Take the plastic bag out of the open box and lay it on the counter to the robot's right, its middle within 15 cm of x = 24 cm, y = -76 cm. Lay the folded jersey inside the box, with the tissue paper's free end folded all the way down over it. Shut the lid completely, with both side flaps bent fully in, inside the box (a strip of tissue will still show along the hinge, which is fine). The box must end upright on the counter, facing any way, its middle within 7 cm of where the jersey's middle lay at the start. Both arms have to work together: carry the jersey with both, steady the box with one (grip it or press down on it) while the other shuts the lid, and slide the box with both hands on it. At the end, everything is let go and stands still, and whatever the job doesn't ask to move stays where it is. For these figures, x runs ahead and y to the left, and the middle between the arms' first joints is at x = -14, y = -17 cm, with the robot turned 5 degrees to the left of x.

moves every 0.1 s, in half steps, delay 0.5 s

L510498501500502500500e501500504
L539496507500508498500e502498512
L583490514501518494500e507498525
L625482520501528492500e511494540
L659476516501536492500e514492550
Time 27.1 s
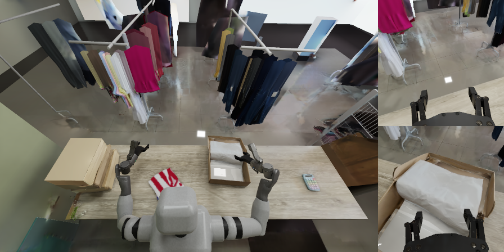C551 R600748380467559574592504538073e602752267 L411753406524530592597502475073e403767275

L689468508501544492500e517488559
L710464494501548494500e518482567
L723460476500552498500e521476573
L729462454500556502500e523468575
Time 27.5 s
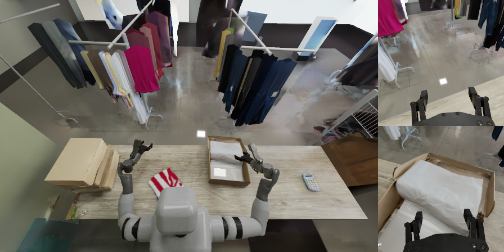C551 R600748380467559574592504538073e602752267 L425751409535529589593499464073e404766280

L726466432501558504500e523462577
L715476412501560510500e523456575
L696490398500558514500e525448576
L671504388500554518500e525444572
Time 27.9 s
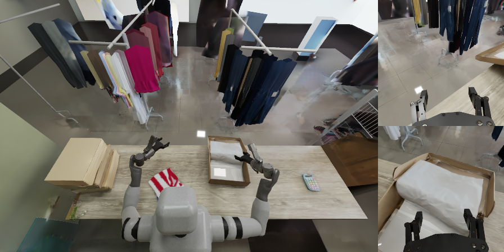C551 R600748380467559574592504538073e602752267 L467744407564526572576495435073e408763292

L644522383499550524500e524440566
L617536388498546528500e525436562
L588548396498542530500e522436553
L560554409500534530500e519440545
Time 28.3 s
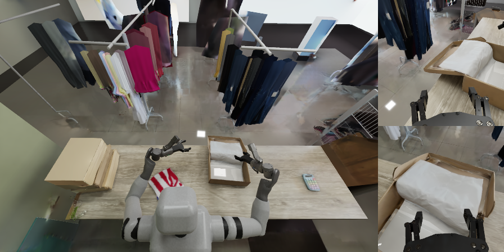C551 R600748380467559574592504538073e602752267 L511739390587531540542498409073e412754307

L538554426500528528500e516444536
L522552440499524526500e514450530
L509546457499516522500e511458522
L504534470502510516500e508470515
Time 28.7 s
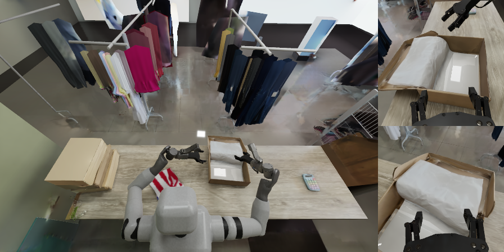C551 R600748380467559574592504538073e602752267 L537745366588547508509501400073e417743319

L500522486501506510500e505482509
L501508494e503492504
L500502500
hold
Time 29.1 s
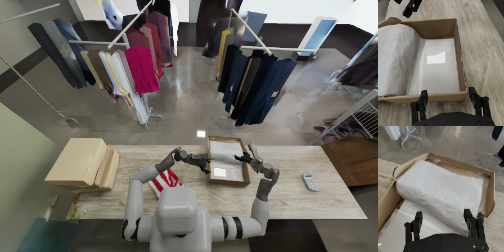C551 R600748380467559574592504538073e602752267 L542755353578562494492500400073e420733325

hold
hold
R498500502e500500502
R489498507500496500500e501498506
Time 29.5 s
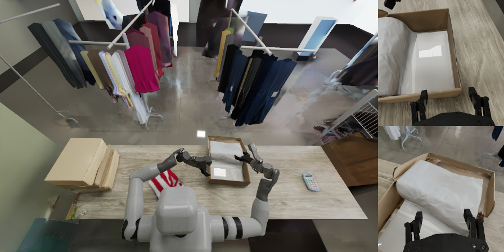C551 R600748380467559574592504538073e602752267 L542758351576565492489500401073e421730327

R474494513500492500500e504494513
R463490520500488498500e506490519
R453488524500486496500e507488525
R444488527502482496500e508484529
R436486528500480496500e510480533
R434486528499478496500e511476540
R430484526499476494500e511470542
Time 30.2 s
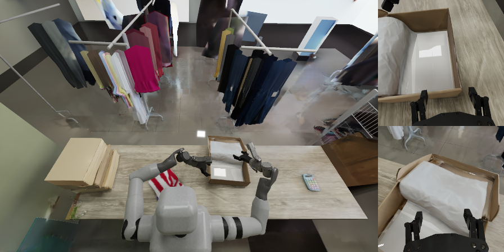C551 R595748382464559572590503543073e603751269 L542758351575565492489500401073e421730327

R431486524499476492500e513466540
R431488520499476490500e513462540
R437492518498478488500e513458538
R446496515496480487500e515452538
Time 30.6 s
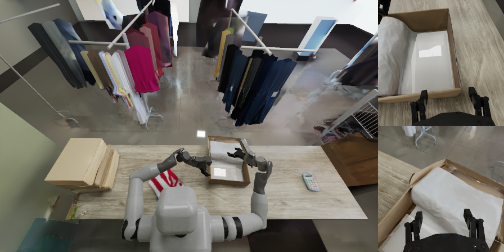C551 R582745387455560566583501555073e605747276 L542758351575565492489500401073e421730327

R456500511496480485500e516448534
R469502508494482483500e514446530
R481506506492486483500e515442526
R492508503492488483500e516442520
